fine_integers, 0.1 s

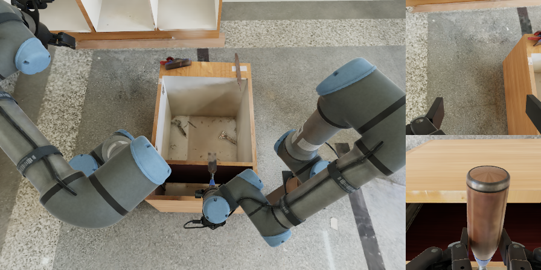R -26 -37 55, 34 -1 -94, 0 100 -1, 35. L 377 495 423, 47 -1 -88, 1 -100 2, 88. Camera -214 10 1065, 40 0 -92, 2 -100 1
-2573,-3696,5512,54,27923,-89,3475,37699,49486,42306,30351,177,7512,8759

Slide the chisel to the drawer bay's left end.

-2484,3240,5450,49,27900,-101,25,37699,49487,42311,30352,177,7513,8760
